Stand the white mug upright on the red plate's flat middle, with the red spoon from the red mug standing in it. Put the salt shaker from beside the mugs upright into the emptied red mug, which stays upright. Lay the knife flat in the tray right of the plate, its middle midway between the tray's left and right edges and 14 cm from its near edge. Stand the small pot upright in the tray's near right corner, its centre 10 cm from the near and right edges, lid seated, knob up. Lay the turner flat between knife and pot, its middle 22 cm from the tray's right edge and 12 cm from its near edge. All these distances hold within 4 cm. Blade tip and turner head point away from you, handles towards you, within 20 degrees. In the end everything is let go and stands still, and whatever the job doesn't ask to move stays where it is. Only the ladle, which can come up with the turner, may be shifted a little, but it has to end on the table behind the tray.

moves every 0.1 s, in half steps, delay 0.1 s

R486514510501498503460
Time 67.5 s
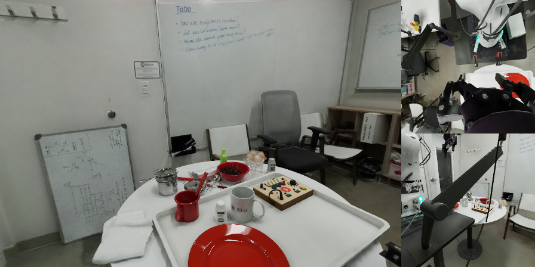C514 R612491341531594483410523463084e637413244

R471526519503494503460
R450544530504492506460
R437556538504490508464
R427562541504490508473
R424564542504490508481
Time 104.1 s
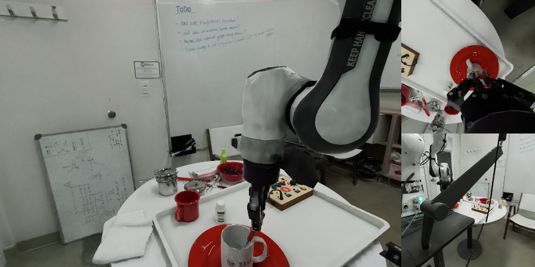C514 R530581347498600500456499410016e588422323

R502494501
R501494503
hold
hold
hold
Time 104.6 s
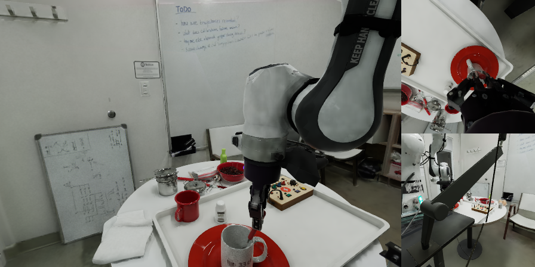C514 R530580347498600501456499410016e588421322

hold
hold
R502502501501500498524
R502502501501500498524
R500502500501500498524
R500502500501500498516
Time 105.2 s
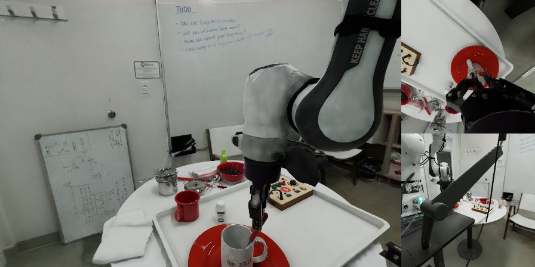C514 R530580347498600501456500410028e588421322

R500502500500500500508
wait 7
R496478505
R494458511
R486440531498500499512
R480430548498500499512
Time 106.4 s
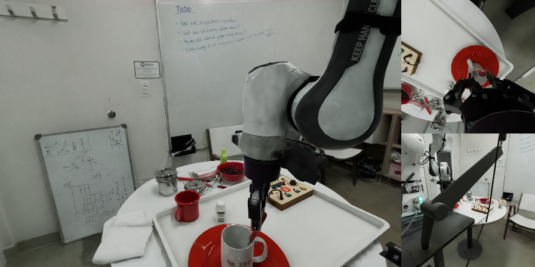C514 R530578348498600501456500410041e589421322

R473446571498500499510
R469466582
R468486580
R463500580494498500500
R456512582491498501500
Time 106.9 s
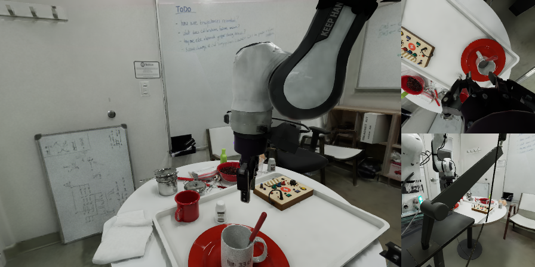C514 R527569362500600504455504411052e594419322

R452520582491498501500
R451528584490498503500
R451536586490498503500
R452540587490498503500
R455552586490498503500
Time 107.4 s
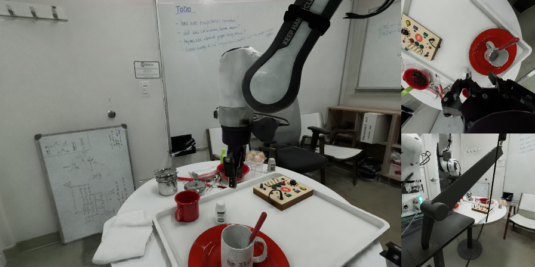C514 R522569378501600504455504411052e592424329

R456558577490498503500
R460562566490498503500
R462560554490496503500
R470546534490496503500
R474542524492496504500
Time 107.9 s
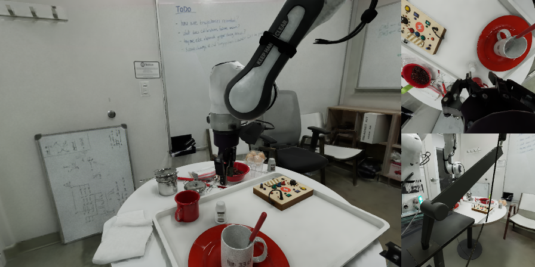C514 R517575391501600503455503411052e589434337

R478538519492498504500
R480538518493498502500
R483536517493498502500
R484536515495498502500
R482536513495496502500
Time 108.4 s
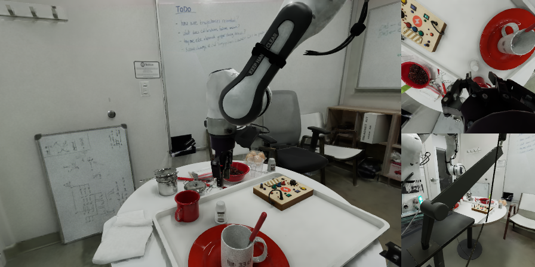C514 R515579395501600502454503411052e587439340

R485534511495496502500
R483534511495496502500
R486530508495496502500
R488526504495496502500
R489522500495496502500
